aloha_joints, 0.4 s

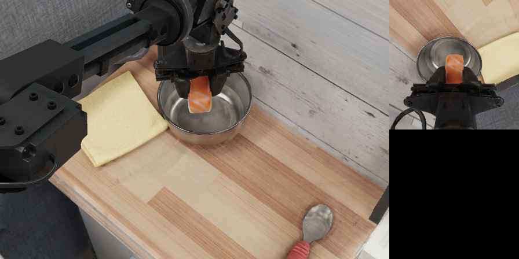R joints 12 16 9 9 58 -43, 350 90 80, 10 11 -99, -76 65 -1, 28. Camera 33 -183 591, 43 38 -82, 66 -75 0
[0.205, 0.271, 0.155, 0.161, 1.016, -0.743, 0.50]

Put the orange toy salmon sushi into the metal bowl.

[0.203, 0.314, 0.181, 0.170, 0.940, -0.759, 0.00]
